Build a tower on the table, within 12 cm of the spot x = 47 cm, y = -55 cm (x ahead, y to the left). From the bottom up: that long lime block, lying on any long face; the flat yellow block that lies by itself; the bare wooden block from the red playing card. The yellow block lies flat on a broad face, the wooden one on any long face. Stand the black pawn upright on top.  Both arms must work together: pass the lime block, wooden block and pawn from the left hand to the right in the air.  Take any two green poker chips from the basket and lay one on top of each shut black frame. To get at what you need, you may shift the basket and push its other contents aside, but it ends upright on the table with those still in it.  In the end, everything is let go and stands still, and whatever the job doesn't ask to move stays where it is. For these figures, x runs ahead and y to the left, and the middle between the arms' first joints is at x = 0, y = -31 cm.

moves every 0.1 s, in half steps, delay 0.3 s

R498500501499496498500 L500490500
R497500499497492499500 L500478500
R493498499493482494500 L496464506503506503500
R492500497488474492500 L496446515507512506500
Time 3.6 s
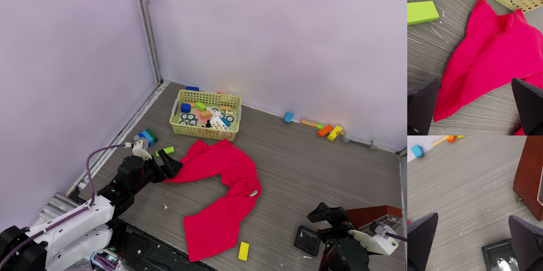C555 R589661289559524577568536436089 L467685342545542579577438489090

R488498497484462488500 L492442530515524513500
R481492497483452486500 L488450536518536520500
R476488500482444484500 L488468536520548526460
R469482503484440483500 L491478533521556528460
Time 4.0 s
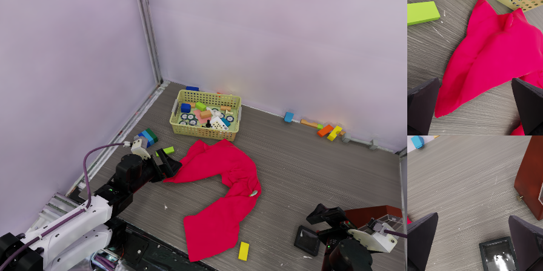C555 R589663289551529581575530442089 L464680344546542578579440485090

R463474506486436482500 L494482531522562530463
R461470506487436482500 L496478530526564530491
R463472506486434482500 L498468534532566527495
R465472505486436482500 L496470535532566527500
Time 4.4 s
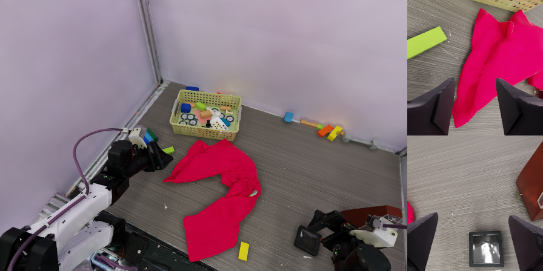C555 R587665287536535586587522455089 L460681349553546571581449472049

R464478503484434483500 L491476533530564528500
R462482499486434482500 L488480532529562526500
R463480497486434484500 L487482530527562527500
R465480496488436483500 L486486528526562528500
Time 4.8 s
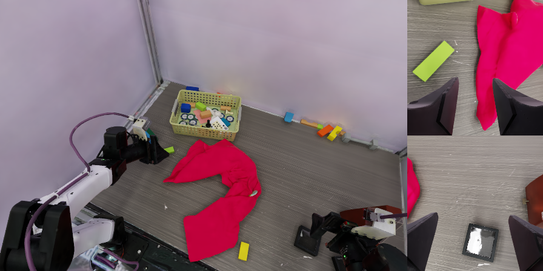C555 R584663287515541590596514478089 L458679356564547560576464447044

R472480497493452485500 L493488514520548520500
R474480496496454486500 L493488510518546516500
R476482495495458489500 L494492505515542513500
R481480497495462489500 L490488513515540513500
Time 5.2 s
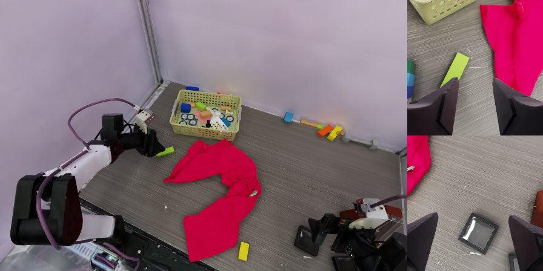C555 R581663287493550586600508503089 L455678362571551549565480426044

R486478498499470492500 L493488510510530508500
R485482496499474492500 L495488502510528507500
R487480495499474494500 L496488502509526505500
R488480499497474493500 L495486509509526505500
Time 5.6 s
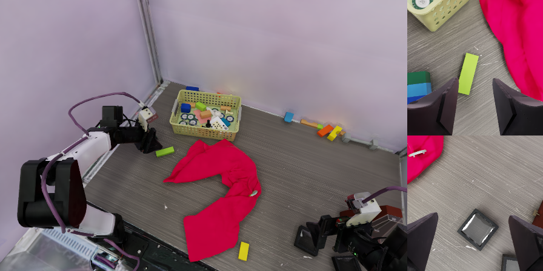C555 R579663286481555581598505520089 L453679364573555540553490416044

R488480499499476494500 L495486509508524503500
R490482498500478496500 L496486506505522502500
R488482497500480496500 L497486503504520500500
R491482500501484497500 L500486500504516498500
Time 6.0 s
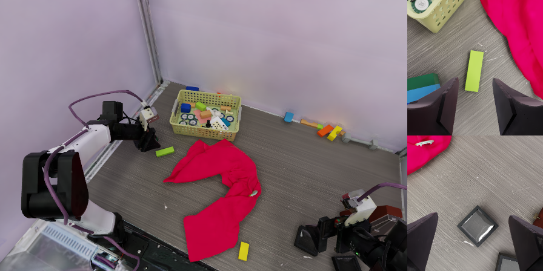C555 R578662286476558578596503528089 L452679366574557535546496411044

R494480501504490498500 L504486498503512497500
R494480501504492500500 L505486496501508493500
R493480503507494501500 L505484498501506493500
R493480503507494501500 L504484500500504491500
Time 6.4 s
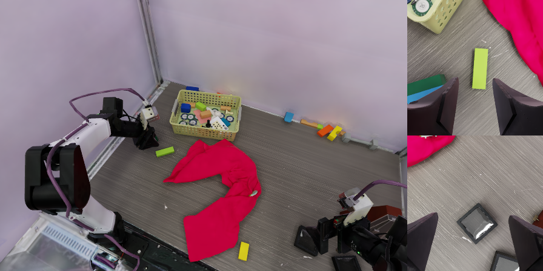C555 R577663285472560575594502534089 L451679367574559532540499408044

R495482504507496501500 L504484500500504491500
R499486503 L504484500501504493500
R500492500 L504488500
R500496500 L504494498
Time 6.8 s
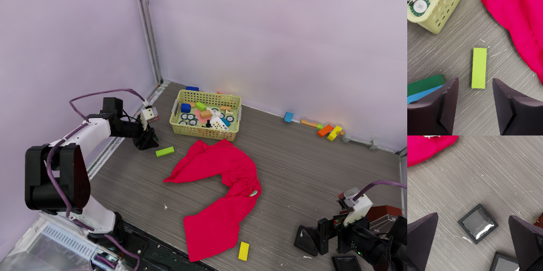C555 R577661286470559575593502536089 L451678367575558531539498408044

hold
hold
hold
hold
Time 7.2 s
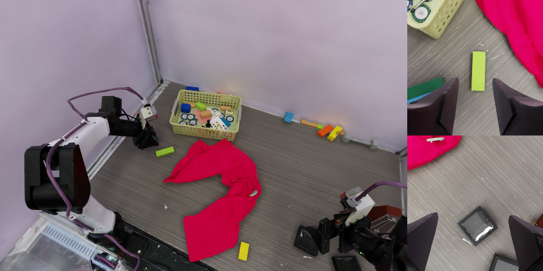C555 R577660286469558576593502536089 L452677366577557530537498407044

L498508501
L498514501
L498532501
L497548499500502500500
L498570496500504500500
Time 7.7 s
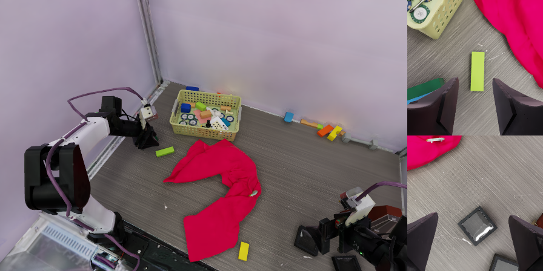C555 R577660286470558576593501536089 L452677366577557530537498407044

L499584492
L499564494
L500556496503504501500
L500546500507504501500
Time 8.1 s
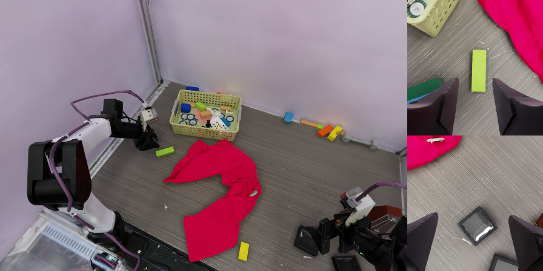C555 R577660286470558576593501536089 L452684366577557528536496407044

L499550498504504500500
L500554491
L499544494
L499536494
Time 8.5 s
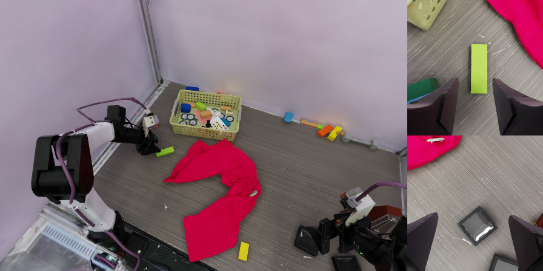C555 R577660286470558576593501536089 L452691366578557527535497406044

L499532494503502501500
L500526491
L502526490
L501528488
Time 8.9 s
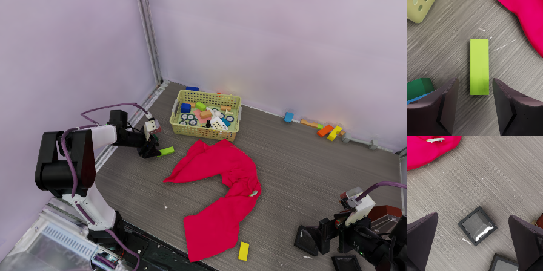C555 R577660286470558576593501536089 L452696367578557527534497406044

L501526488
L501526487
L501524488
L501520488
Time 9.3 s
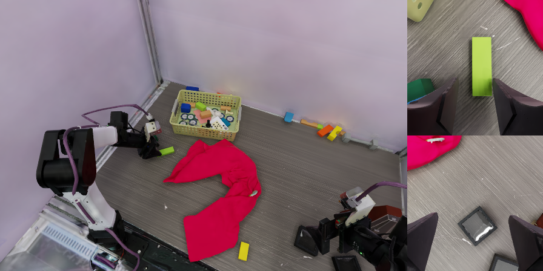C555 R577660286470558576593501536089 L451698367578557527534498406044

L501518487
L502516486
L502514486
L502514486
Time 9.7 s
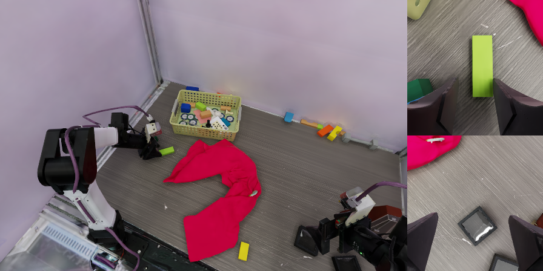C555 R577660286470558576593501536089 L451699367578557527534498406044

L501512487
L501506493
L500504496
L500504496
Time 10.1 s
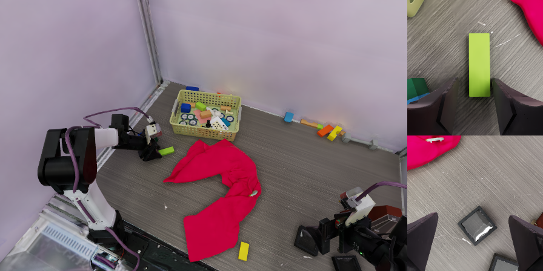C555 R577660286470558576593501536089 L452700366578557527534498406044

L500504496
L498504496
L498504496
L498504496
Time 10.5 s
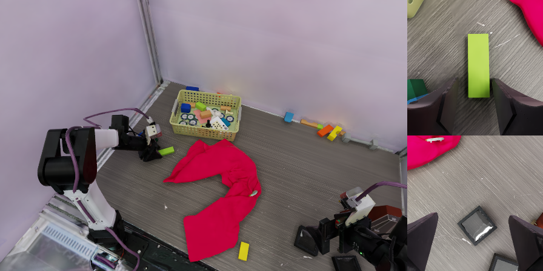C555 R577660286470558576593501536089 L452700366578556527533499406044

L498504496
L498504496
L498504496
L498504496
L498504496
L498504496
hold
L499502498500500500472
L499502498500500500472
L499502498498500501478
L499502498498500501491
L499502498498500501491
L499502498498500501491
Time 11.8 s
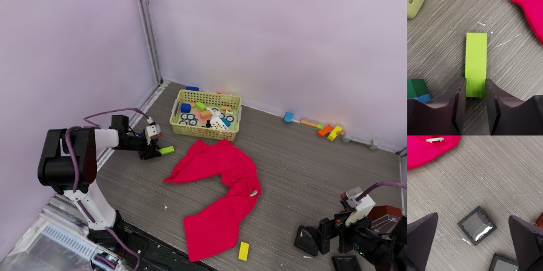C555 R577660286470558576593501536089 L452700366578556527533499406024

R495500504500498500472 L498490496
R491500509500496500472 L500478496
R482498519501490502479 L500448496
R474498529501486502500 L499418498
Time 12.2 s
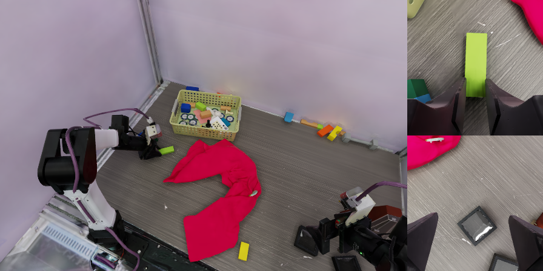C555 R577660286470558576593501536082 L452700366578556527533499406024

R476498530501486502500 L501408506
R469490544503482503500 L504386523512502497490
R464480556505480502500 L508378523515502495490
R469476553507482501500 L509396520514502496490
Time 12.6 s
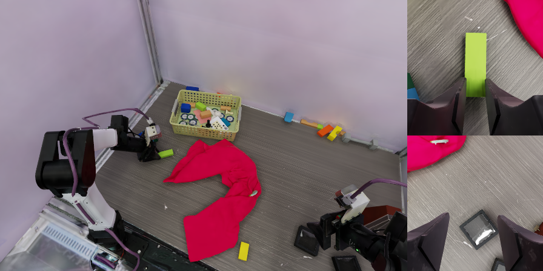C555 R573662289464558573591503542061 L451695362577560523534492406024

R462470561510478502500 L524408514514506496490
R458468567512474501500 L537420510513510494490
R461468564512476501500 L538432511513510494490
R450470569511472504500 L554434509515514493490
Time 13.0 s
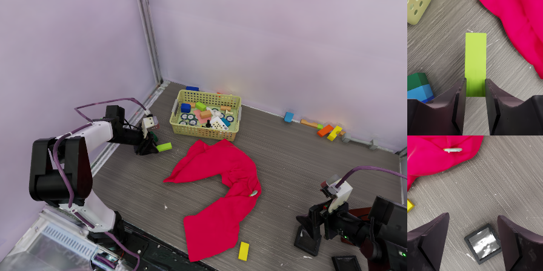C555 R567662294457558569586505550061 L451686362577559523534493406024

R445468568511470506500 L567432507515516493490
R445466568511470506500 L569432508516518493490
R440466571514466507500 L578430509518520492490
R441468568514466507500 L582428507518520492490
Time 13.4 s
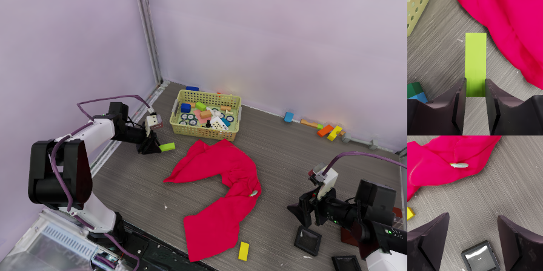C555 R560661304447557563579505562061 L459683359579560515526491404024

R443466567514466507500 L585428504517520490490
R441468568514464507500 L593426502517522490490
R439468565512464508500 L593426502517522488490
R438470563512464508500 L597426502517522488490
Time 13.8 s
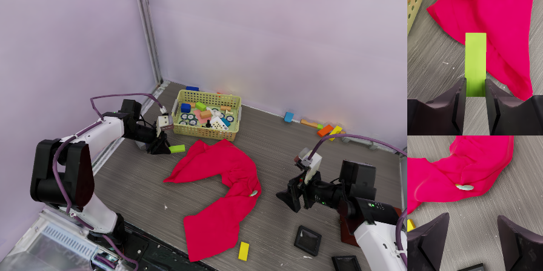C555 R553660313439555557571506570061 L468680356580559507516491402024

R451474542510470507500 L576436508515516489490
R450478535507472506500 L575442506513516490490
R450480535505470506500 L579446504508516490490
R442476548506466508500 L595444501508520490490
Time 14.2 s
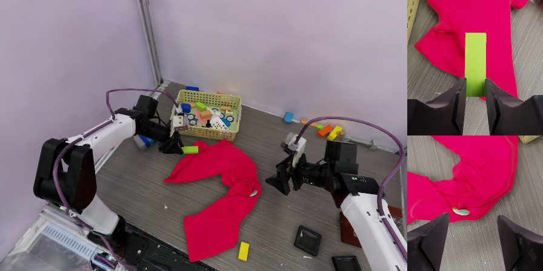C555 R546658323430551550560504580061 L481674352581558499503493400024

R453484532503472507500 L579448504510516489490
R455488527501472508500 L580448502510516489490
R455486522501472508500 L577448501508516490490
R449478534505470506500 L587444503510518489490
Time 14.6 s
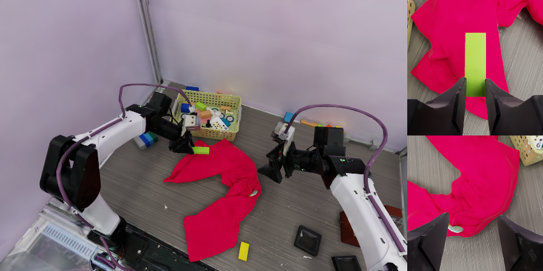C555 R540656331424549543551502586061 L492671350581558491494493400024

R458486519503476507500 L571450503510516487490
R462490508499478507500 L562454501508512488490
R468488506499480507500 L553456505508510488490
R467482515501480508500 L556452508508510488490
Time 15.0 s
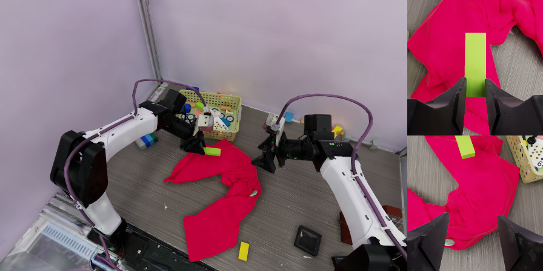C555 R535656337420548537542501591061 L501669347580557484485494401024

R466486511501480506500 L557450505510512487490
R469492503499482507500 L552454503508510488490
R476490495499486507500 L540458506508508488490
R480490494499486507500 L535460510508506488490
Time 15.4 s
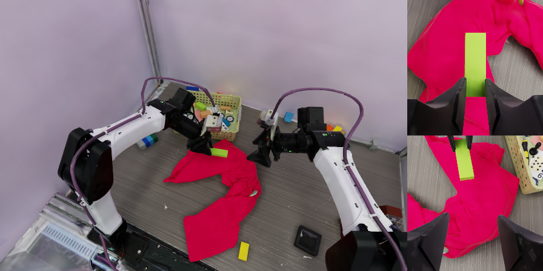C555 R532655341418547532536501593061 L506668346580557480480493402024

R479488496499486507500 L535458510508506488490
R477488502501486506500 L541456508509506485490
R477492502499486507500 L543456507509508485490
R477494497499486507500 L540458506509508485490
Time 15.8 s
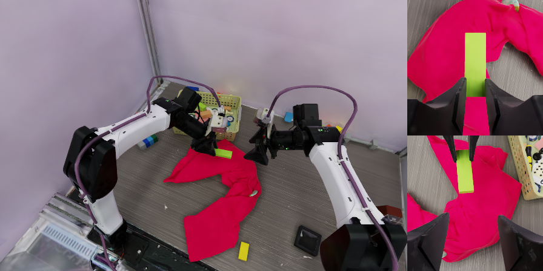C555 R531655342417547529534501594061 L508667346579558478479492403024

R480490496499488507500 L535458510509506485490
R483490492499490507500 L531458510509504485490
R484488489499492507500 L528458509509504485490
R484488489499492507500 L529458511509504485490
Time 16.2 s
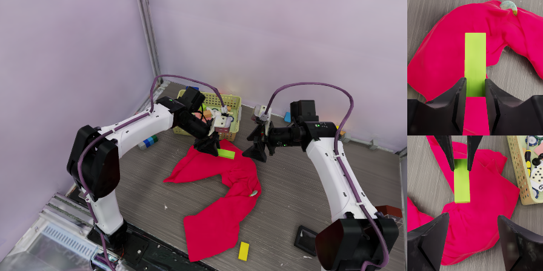C555 R529655344416547527531501595061 L510667345579557477477493403024

R485490491499492507500 L527458512509504485490
R485490491499492507500 L527458512509504485490
R488490492500492504500 L524464509507504486490
R493494494500494504500 L518476505504504489490
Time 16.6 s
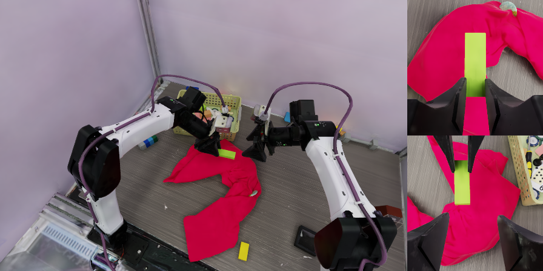C555 R529655343415546526530501595061 L511665345579557477476494403024

R496498495 L513486501501502493490
R499502498 L509492500
L504496500
R503504501
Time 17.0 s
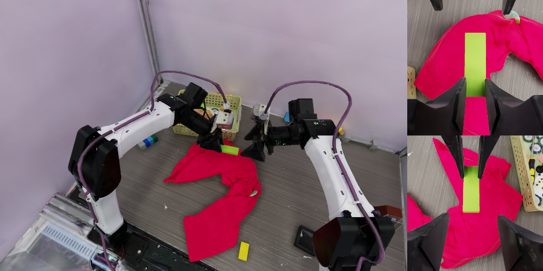C555 R527653342413544523527502596061 L513662346581554478475497403024

R503504501
R503504501
R503504501
R503504501
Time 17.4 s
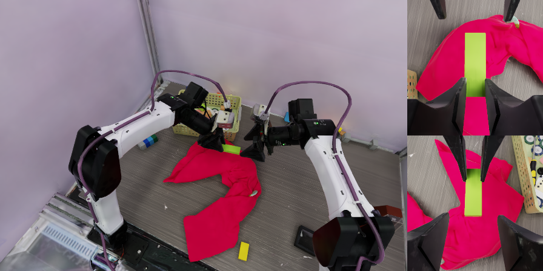C555 R527653342413544523527502596061 L514662346581553477475497403024

R503504501
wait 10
R498504501499502498500
R495506502
R487514506499500494500
R481516506499500492500
R483512506499500492500
R484512507501502493500
R489504509501502493500
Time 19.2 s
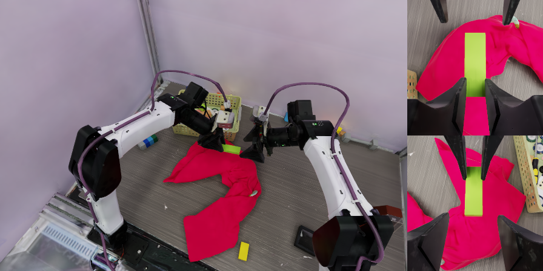C555 R526656342413545522526503596061 L514662346581553477475497403024

R490504511504504494500
R489504509501502493500
R487508510502502495500
R488510508
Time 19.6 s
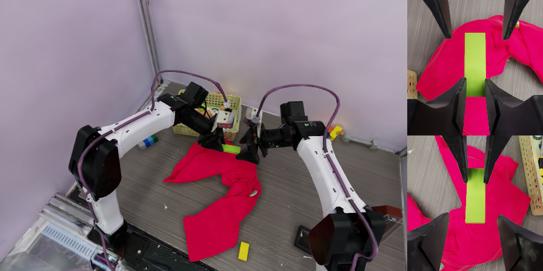C555 R523659343414547521525503597061 L514662346581553477475497403024

R493506508
R494502507
R496502506
R498498505
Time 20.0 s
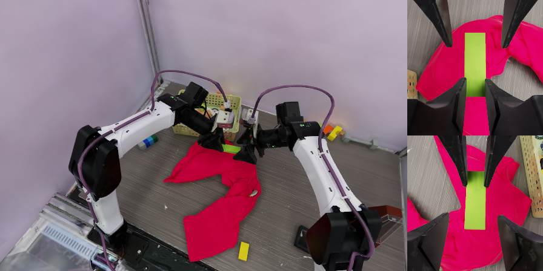C555 R522660343415548521525503597061 L514662346581553477475497403024

hold
hold
hold
R499498503499502498460
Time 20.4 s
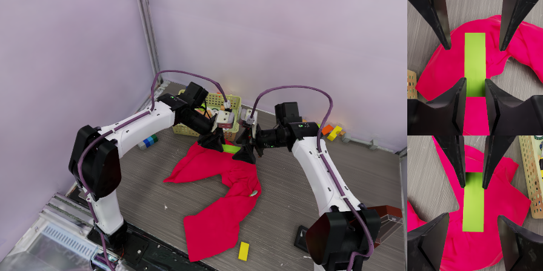C555 R522660344415548521525502597061 L514662346581553477475497403024

R498498501499502498460
R500498500499502498464
R500496500502500499491
R500496500502500499491
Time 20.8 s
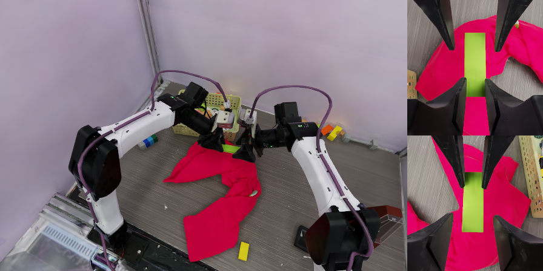C555 R521661344415549522526503596024 L514662346581553477475497403024

R500496500500500500492
L500500500502500499515
L500500500502500499515
L500500500502500499513
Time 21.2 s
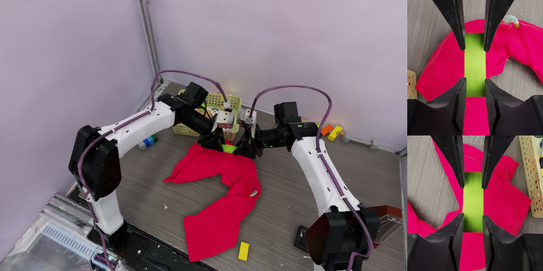C555 R521661344415549522526503596024 L514662346581553477475497403024

R500496500
R500494500
R500496500
R500496500
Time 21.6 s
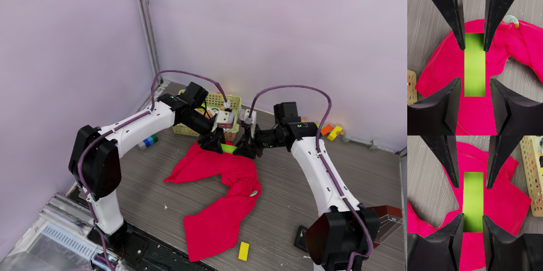C555 R521661344416549522527503596024 L514662346581553477475497403037

R506492499501500502490 L495494502
R512488497 L488486503
R532488492503508501490 L478476514500496500500
R545488488503516501490 L469466525498494501500
R570500486503530503490 L465466553501484502500
